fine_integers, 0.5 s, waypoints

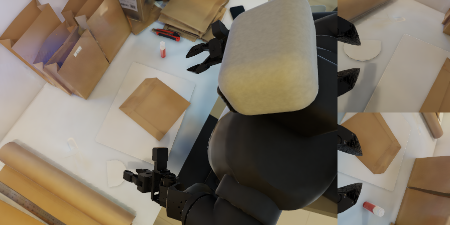R 308 -218 168, 63 45 -64, 58 -82 0, 55. L 268 268 67, 64 10 -76, -62 -52 -59, 45. Camera 137 197 949, 15 -24 -96, -84 -54 0
30777,-21818,16760,-25081,-7946,-11749,5490,26798,26768,6685,-22979,12327,-7704,4511

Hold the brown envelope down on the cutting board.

30823,-21839,16769,-25169,-7927,-11715,5497,25836,25675,11485,-23015,12355,-7796,5517
